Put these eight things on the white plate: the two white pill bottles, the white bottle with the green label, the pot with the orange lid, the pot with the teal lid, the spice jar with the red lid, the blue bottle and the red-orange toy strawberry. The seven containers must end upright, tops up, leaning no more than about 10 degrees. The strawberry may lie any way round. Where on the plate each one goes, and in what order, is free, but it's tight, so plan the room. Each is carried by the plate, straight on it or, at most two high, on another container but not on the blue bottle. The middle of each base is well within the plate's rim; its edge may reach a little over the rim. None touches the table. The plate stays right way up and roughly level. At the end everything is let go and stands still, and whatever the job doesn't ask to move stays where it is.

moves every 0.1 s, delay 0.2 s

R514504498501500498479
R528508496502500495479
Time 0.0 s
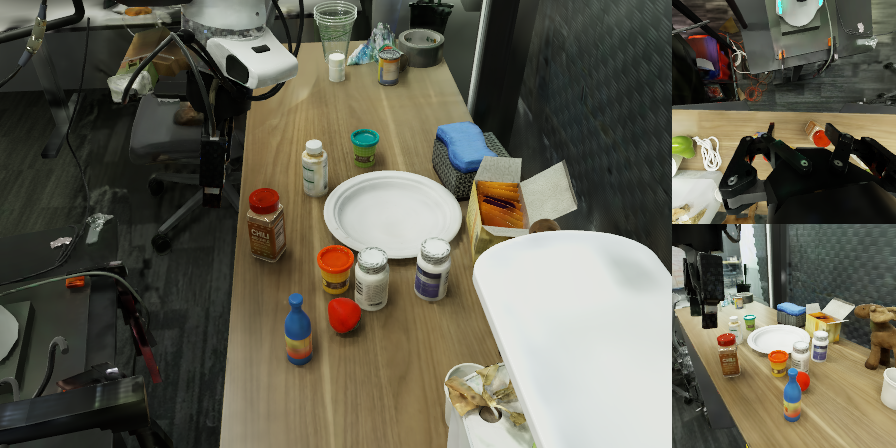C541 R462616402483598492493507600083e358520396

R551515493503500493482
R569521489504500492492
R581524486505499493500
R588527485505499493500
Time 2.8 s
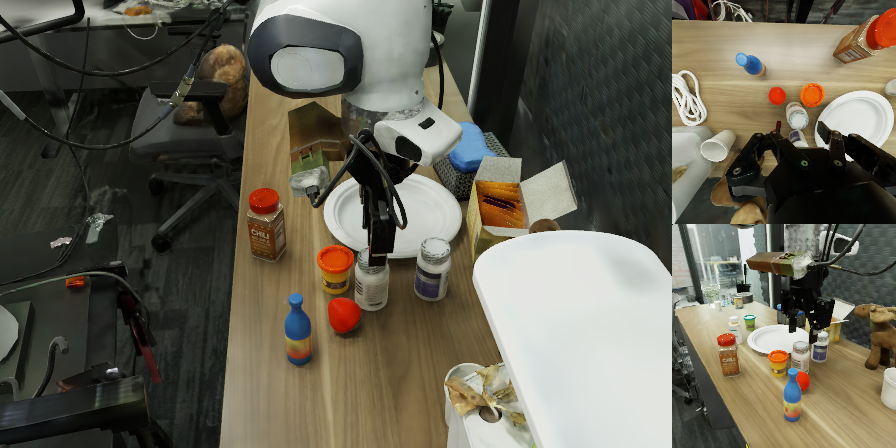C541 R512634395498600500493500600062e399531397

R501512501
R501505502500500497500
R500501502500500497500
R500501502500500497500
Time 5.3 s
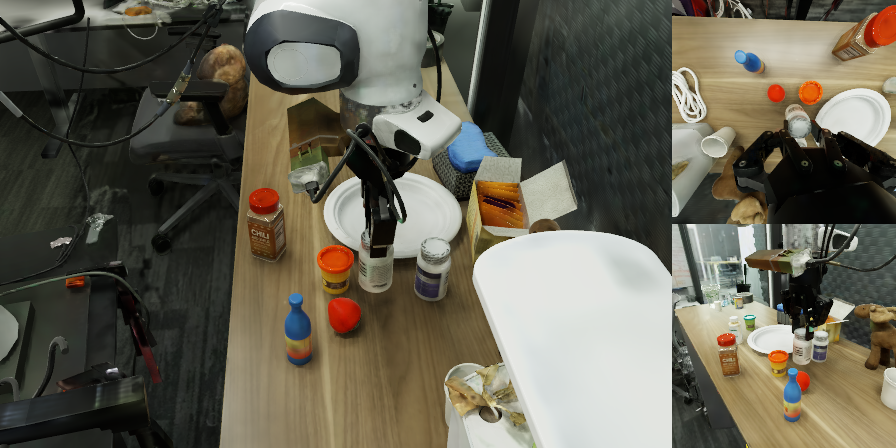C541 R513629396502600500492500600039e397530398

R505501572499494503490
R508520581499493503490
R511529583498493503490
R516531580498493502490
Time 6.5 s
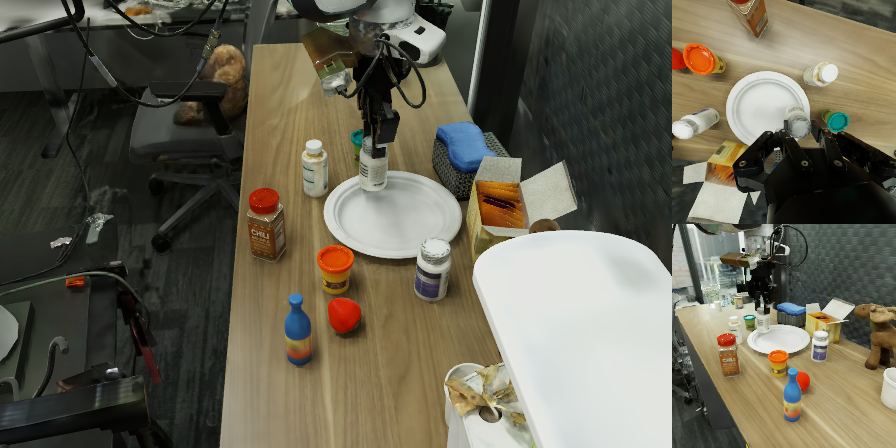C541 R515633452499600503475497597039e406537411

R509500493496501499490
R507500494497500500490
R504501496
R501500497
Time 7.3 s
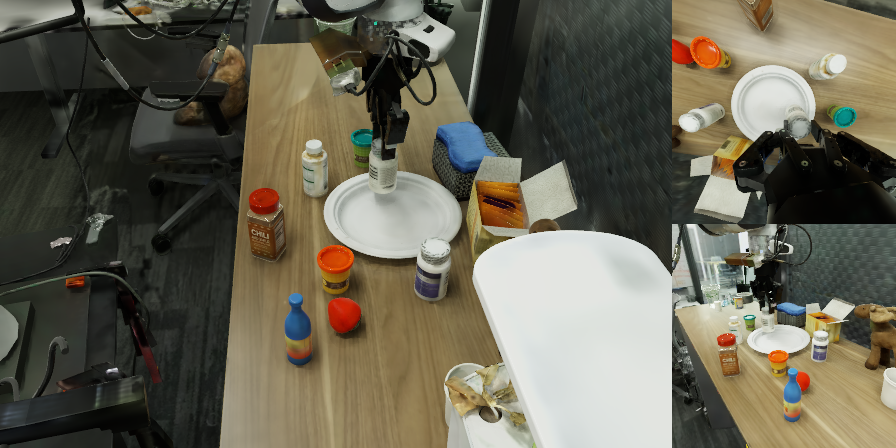C541 R519633451500600500476500597039e408539412

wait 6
R498508502
R498516502
R498521502
R500524503
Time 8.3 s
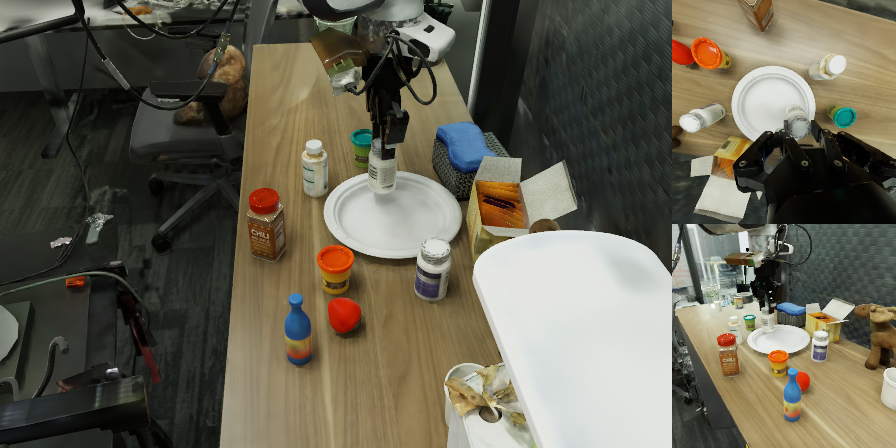C541 R518633451500600500476500597039e409539412

R502518503
R503512503
R503506503
R503503503
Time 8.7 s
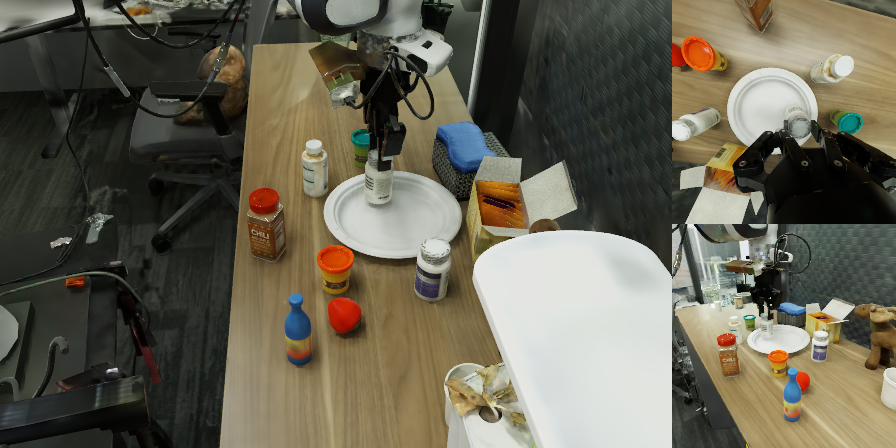C541 R517638451498600499476500597039e410540412

R503502503
R501502502
hold
hold
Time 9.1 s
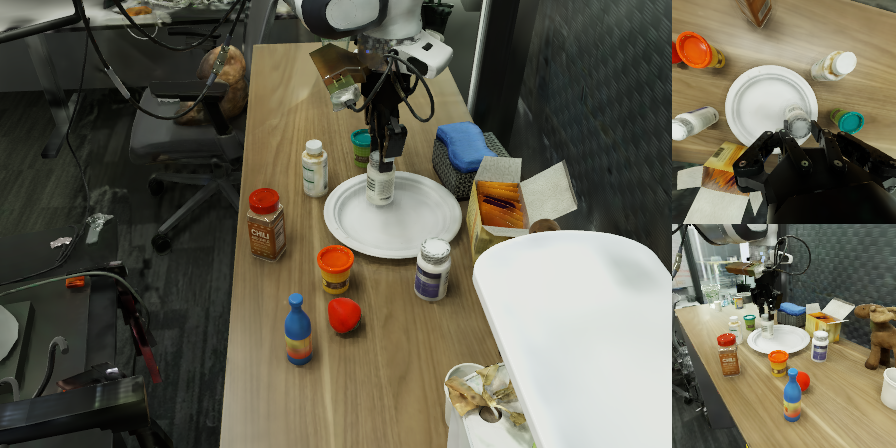C541 R518639451499600500475500597039e410540412

hold
hold
hold
hold
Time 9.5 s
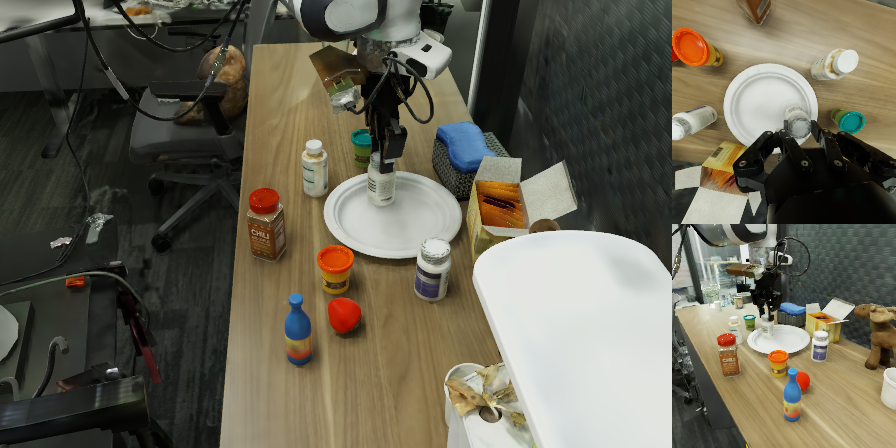C541 R518640451500600500475500597039e410540412

hold
hold
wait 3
R500500500500500500527
R500500500500500500527
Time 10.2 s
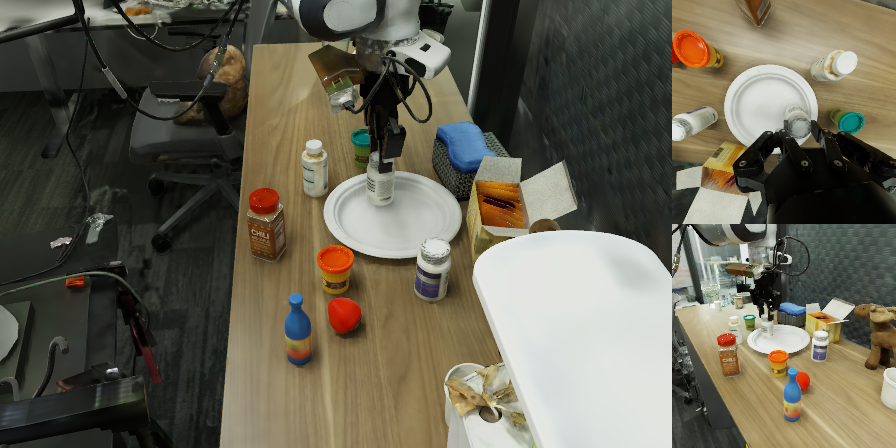C541 R518640451500600500476500597039e410540412

R499489494500498500527
R498477489500495500520
R492477463500487500512
R485481437500478501500
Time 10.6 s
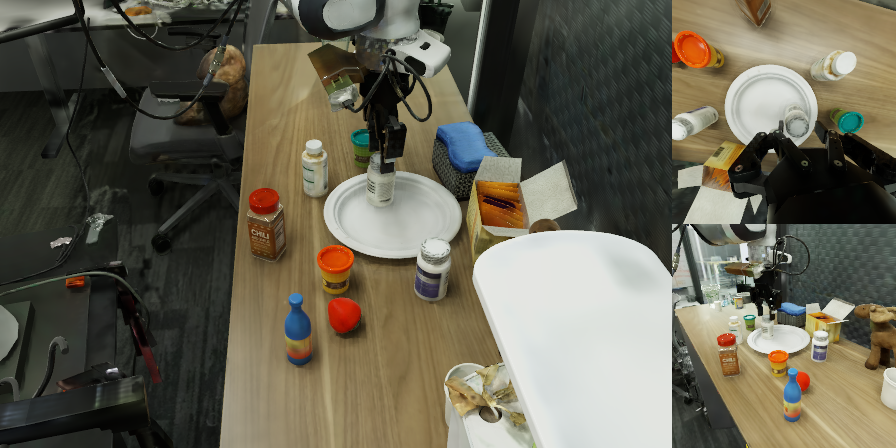C541 R518638451501600500475500597058e409539412

R478495414500469502500
R473506403500463502500
R472514402500459502500
R472517405501457501500
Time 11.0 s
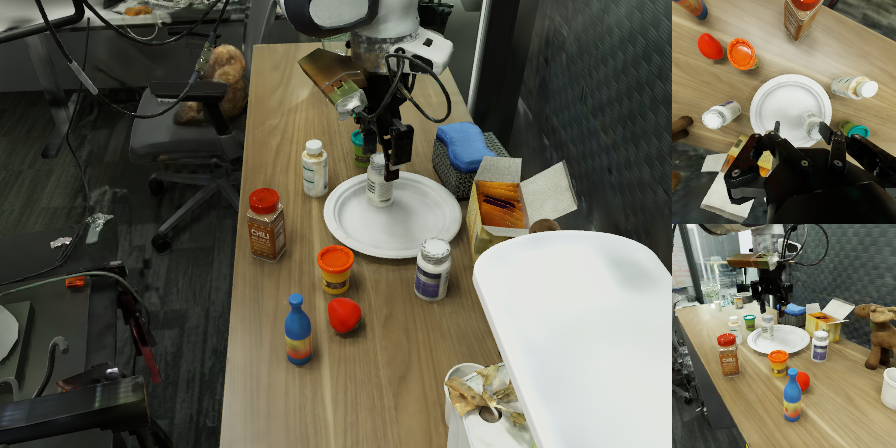C541 R516633434501600499457501590066e404534406

R473517408502458500500
R474516410502460500500
R478513422502468500500
R482511435503474499500
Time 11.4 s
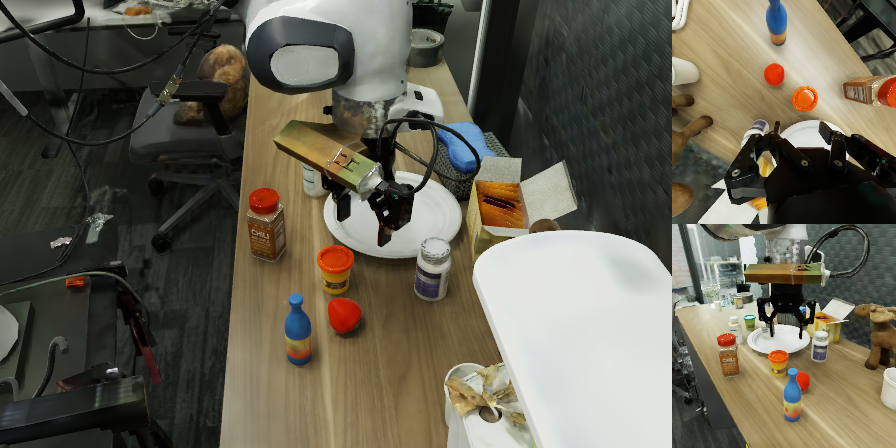C541 R509639403499600498425501566066e398530398

R489506463503483499500
R495502484503490499500
R500499499503494499500
R503498504503496499500
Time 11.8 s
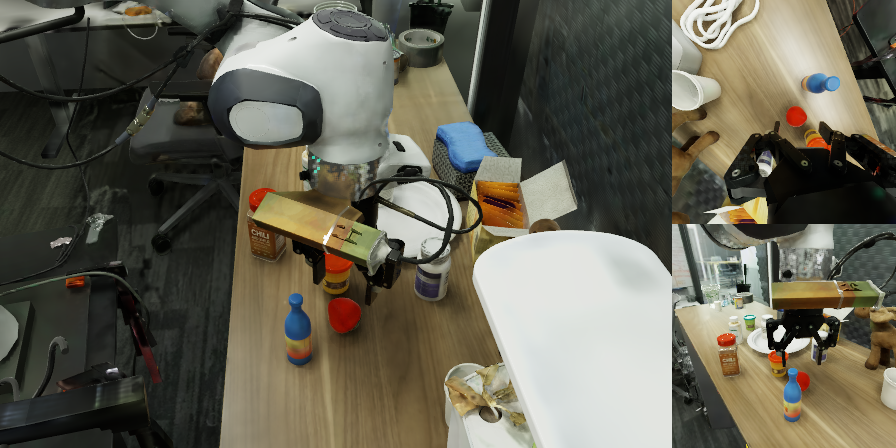C541 R503642383499600498412500548066e394528393

R504498504503496499500
R504498504503497499500
R503498504503498499500
R503499502
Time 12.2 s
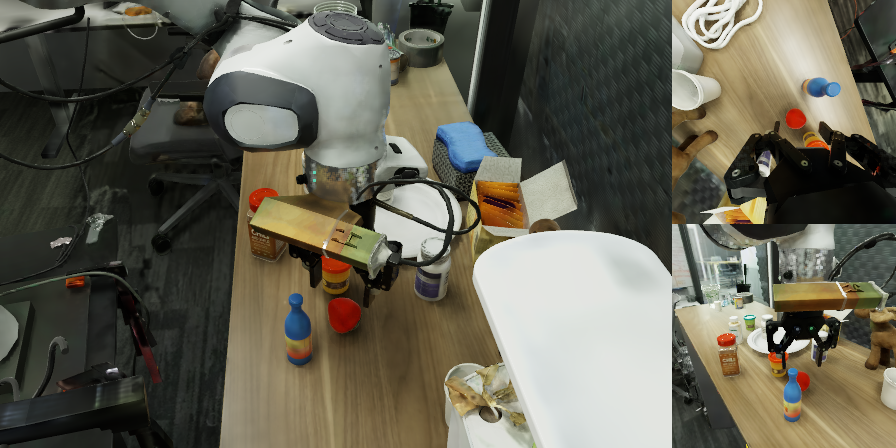C541 R502642383499600498411500545066e394528393

R502499501
hold
hold
R501500498
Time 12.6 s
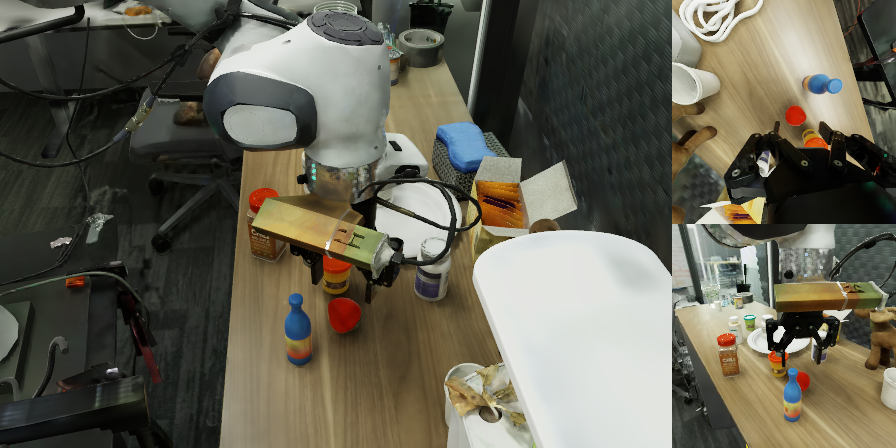C541 R503642384500600500410500544066e394528393

R501500498
hold
hold
hold
hold
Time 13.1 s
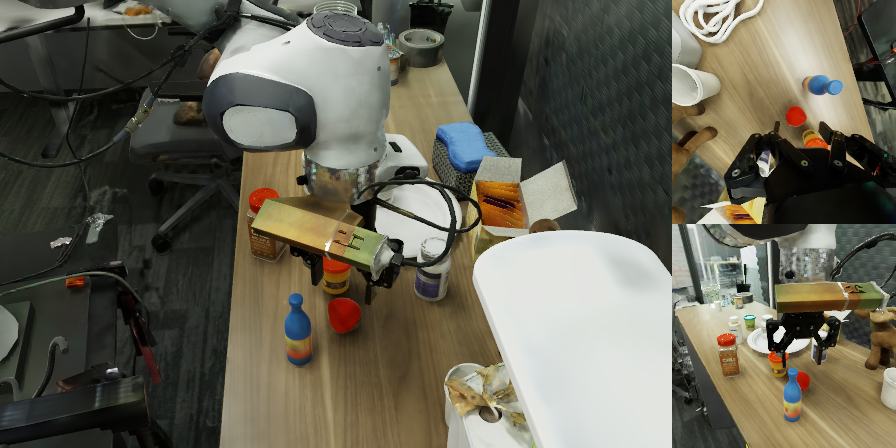C541 R503642383500600500410500544066e394528393

R501518500
R500536500
R499545500
R499549500
R499536500
R500521500
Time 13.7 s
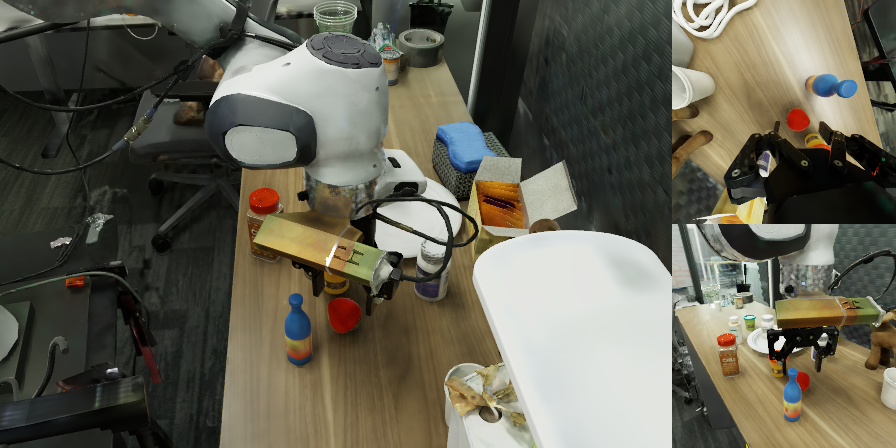C541 R503649383500600501410500544066e396529393

R500509500
R500504501
R499503501
R499503501
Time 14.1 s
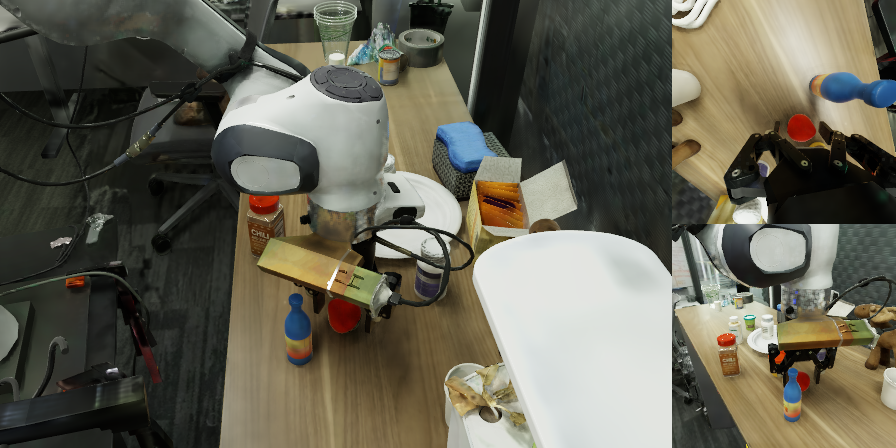C541 R503655383500600501410500544066e400531392

R499503501
R499503501
R499503500
R499502500
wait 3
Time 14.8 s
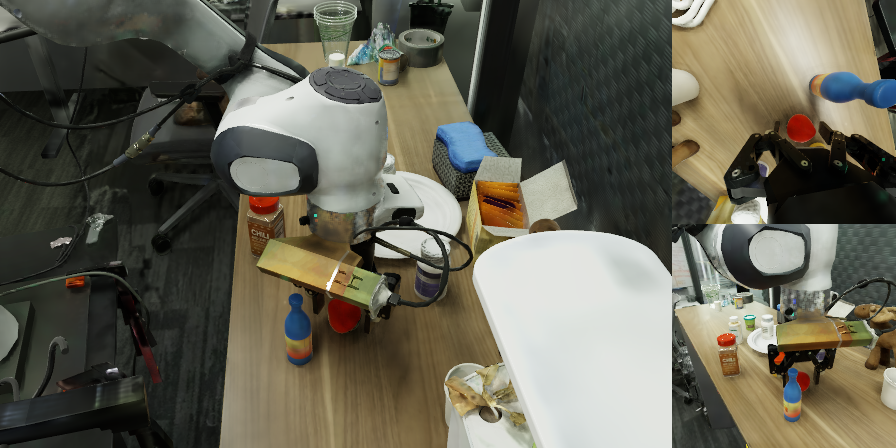C541 R503656383500600501410500544066e400531392

hold
R500500500500500500460
R500500500500500500460
R500500500500500500460
R500500500500500500460
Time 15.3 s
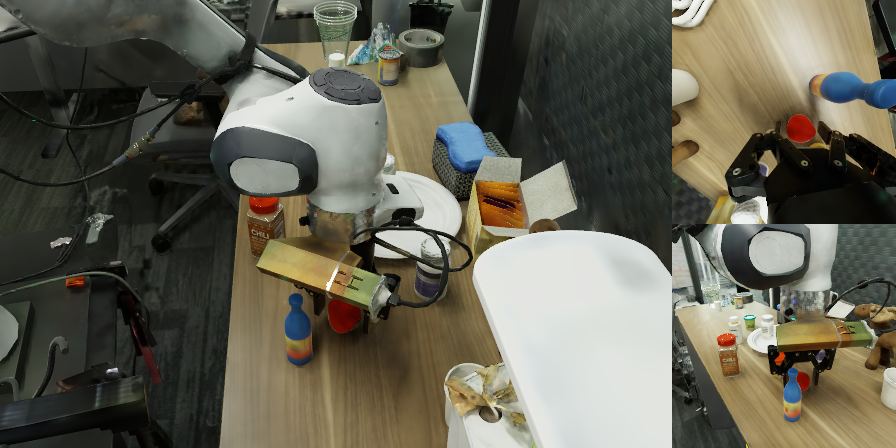C541 R503656383500600501410500544058e400531392

R500486500500501500460
R500473500500502500461
R501448509500507500461
R500426518500513501461
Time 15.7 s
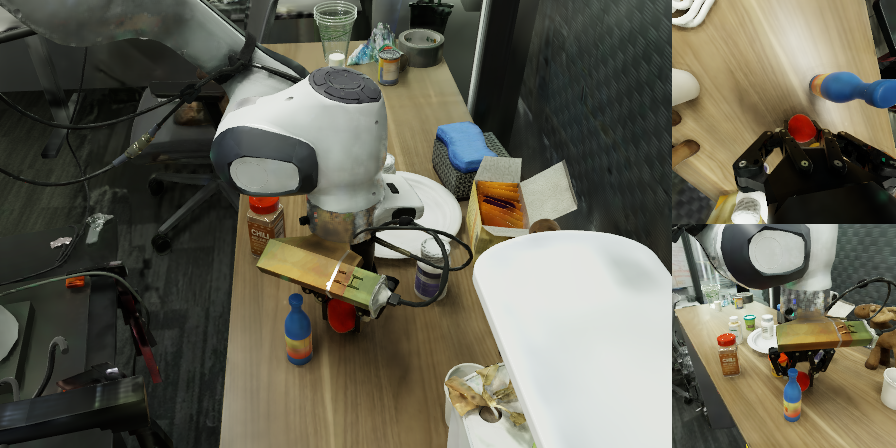C541 R503655383500600501410500544039e399531393

R502429541500519501490
R503441560500522501490
R504473577500525502490
R506500585500527503490
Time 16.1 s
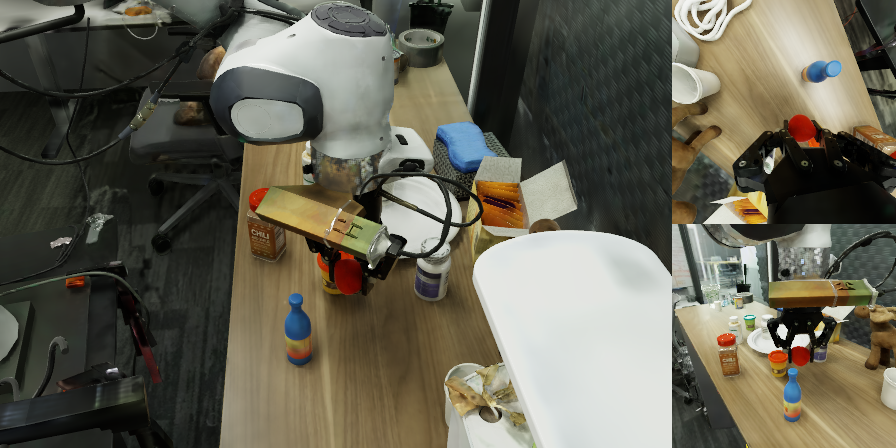C541 R505639389502600500415502553039e394528395

R508519585500527503490
R511529581499526503490
R513535559499521502490
R515539540498517501490
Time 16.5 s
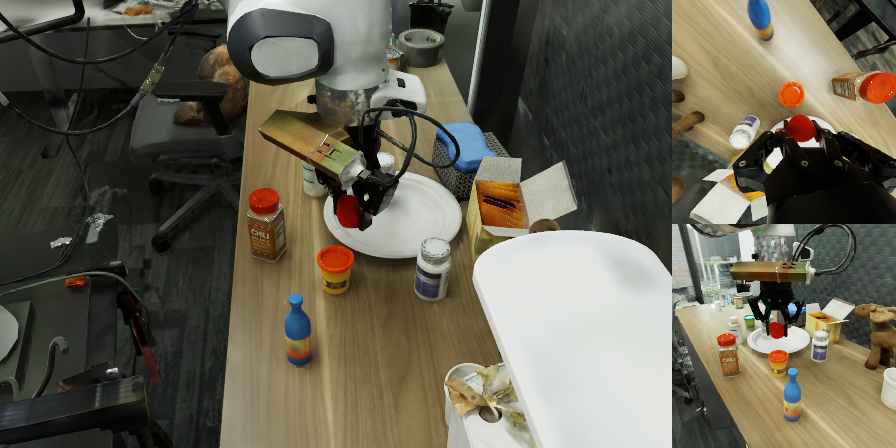C541 R506637416501600502431500572039e394529400

R513528517498511501490
R511515504498507500490
R509503498498505500490
R508496497498504499490
